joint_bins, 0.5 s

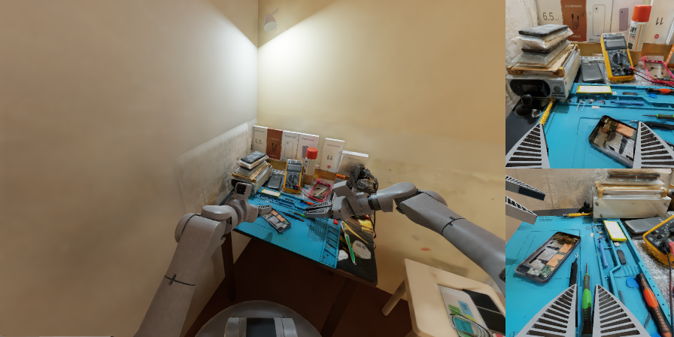R joints -47 -49 -25 -73 24 -13 59, 473 -209 42, 41 71 -57, 86 -50 0, 21. L joints 71 1 18 -123 2 61 -5, 473 16 85, 80 -32 -50, -37 -93 0, 119. Base. Camera -120 25 599, 86 0 -50, 0 -100 0

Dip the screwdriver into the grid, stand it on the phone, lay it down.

134 132 124 137 126 133 130 45 128 128 128 128 128 128 128 253 128 128 128
